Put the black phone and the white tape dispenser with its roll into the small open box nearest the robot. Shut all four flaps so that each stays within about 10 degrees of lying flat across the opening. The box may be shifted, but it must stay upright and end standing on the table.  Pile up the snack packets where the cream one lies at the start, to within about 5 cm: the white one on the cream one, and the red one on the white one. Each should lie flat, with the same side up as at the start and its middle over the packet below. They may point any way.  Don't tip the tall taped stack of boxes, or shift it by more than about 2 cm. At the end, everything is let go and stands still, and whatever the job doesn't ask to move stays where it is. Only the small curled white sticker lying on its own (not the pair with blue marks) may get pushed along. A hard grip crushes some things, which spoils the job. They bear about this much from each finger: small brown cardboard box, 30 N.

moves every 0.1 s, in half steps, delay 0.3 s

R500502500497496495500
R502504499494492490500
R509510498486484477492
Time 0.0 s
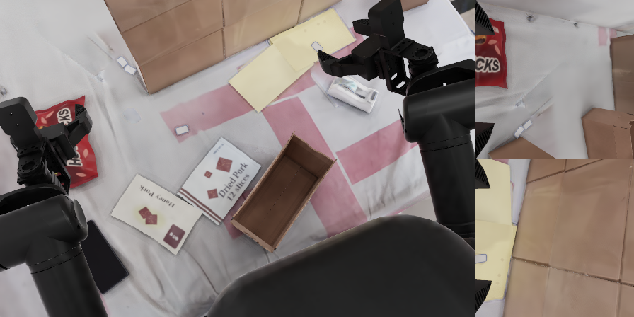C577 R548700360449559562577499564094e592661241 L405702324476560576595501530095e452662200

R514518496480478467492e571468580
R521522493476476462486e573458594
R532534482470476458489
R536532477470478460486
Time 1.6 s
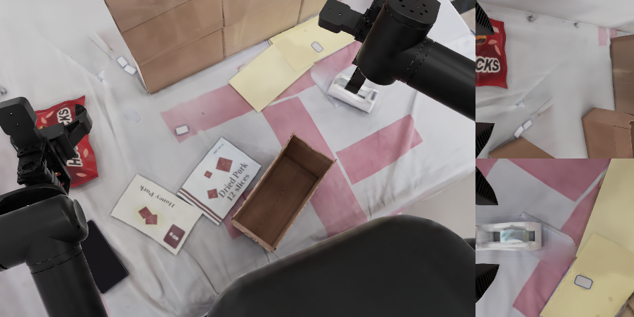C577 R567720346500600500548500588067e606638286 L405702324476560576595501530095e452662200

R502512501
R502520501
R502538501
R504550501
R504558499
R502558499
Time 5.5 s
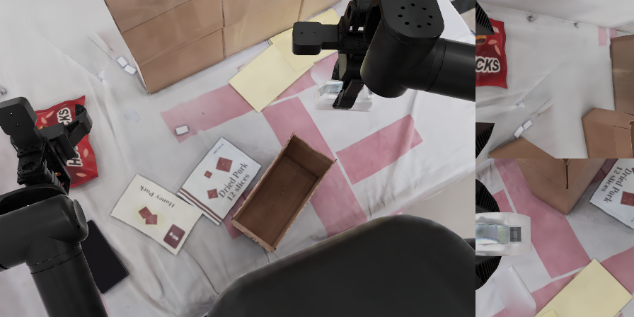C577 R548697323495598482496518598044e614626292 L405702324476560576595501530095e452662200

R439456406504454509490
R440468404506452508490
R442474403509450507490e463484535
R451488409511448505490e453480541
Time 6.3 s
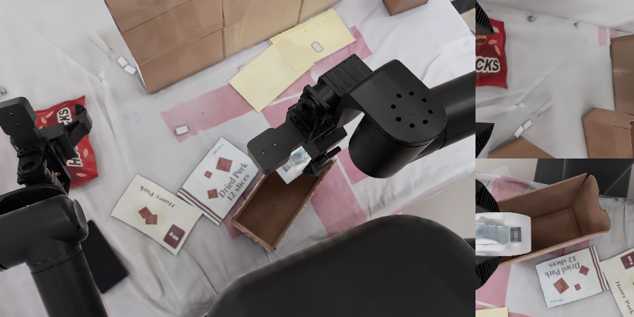C577 R525685287496599490435505576044e604621300 L405702324476560576595501530095e452662200

R499508489509484496490
R499502498504492499490
hold
Re496492505
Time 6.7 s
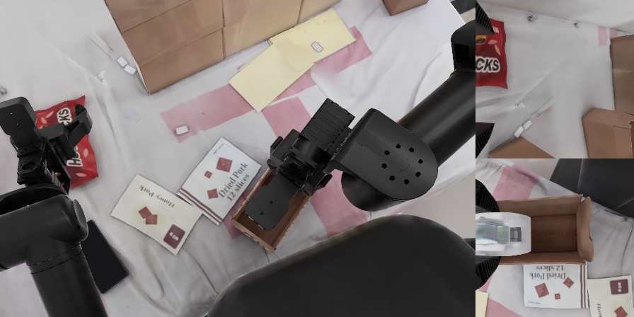C577 R524687282500600500421500561044e596619305 L405702324476560576595501530095e452662200

Re496492505
R498496501
hold
hold
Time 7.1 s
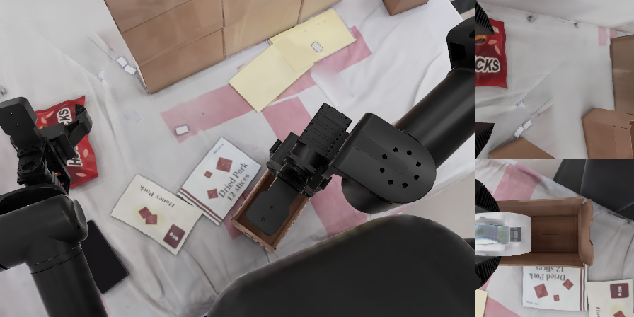C577 R524687282500600500420500560044e595619306 L405702324476560576595501530095e452662200

hold
hold
hold
hold
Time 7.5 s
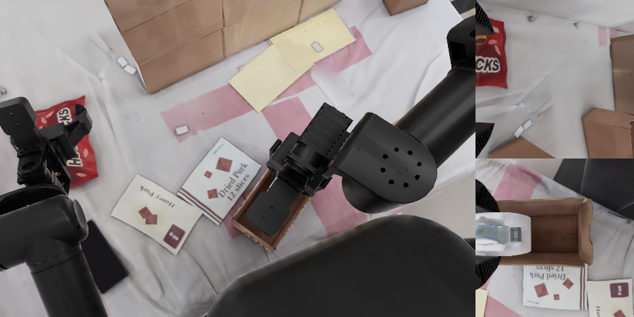C577 R524687282500600500420500560044e595618306 L405702324476560576595501530095e452662200

hold
R504512501
R505522504
R509548505499498498490
R509564507
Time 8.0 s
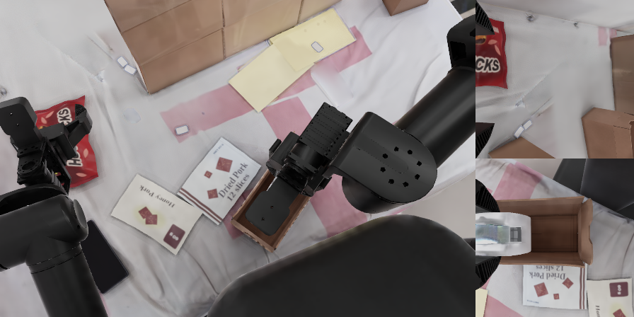C577 R523688282499600500420499560044e596619305 L405702324476560576595501530095e452662200

R510578503
R506582500
R504584499
R504584499
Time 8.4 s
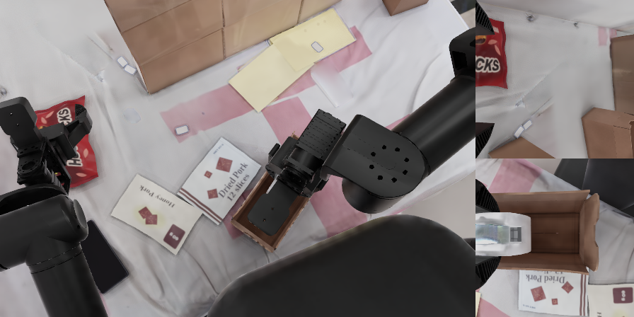C577 R524699283499600500419499559044e598623302 L405702324476560576595501530095e452662200

R506580500
R506576500
R504568499
R504560499
